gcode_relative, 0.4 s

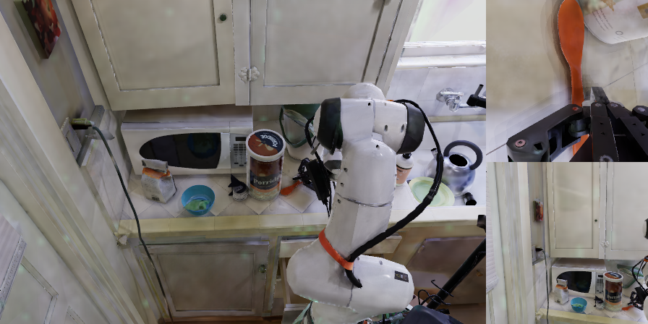R 408 -394 15, 69 16 -70, 72 -20 66, 0. Camera -80 400 1077, 48 -49 -73, -71 -70 0

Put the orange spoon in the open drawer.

G91 G1 X-11.7 Y-2.0 Z0.0 A-0.1 B0.2 C-0.1 S0.4
